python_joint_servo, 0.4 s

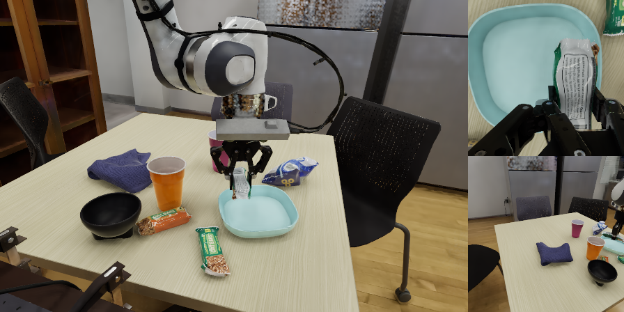R joints -10 35 -8 -119 6 154 -48, 545 -184 91, -1 -2 -100, -41 91 -2, 39. Camera -3 -340 435, 86 27 -43, 32 -95 4
arm.servo_j([-0.175, 0.616, -0.141, -2.083, 0.101, 2.694, -0.834])
arm.gripper.move(0.039)

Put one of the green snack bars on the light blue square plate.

arm.servo_j([-0.263, 0.709, -0.082, -2.072, 0.117, 2.779, -0.942])
arm.gripper.move(0.000)
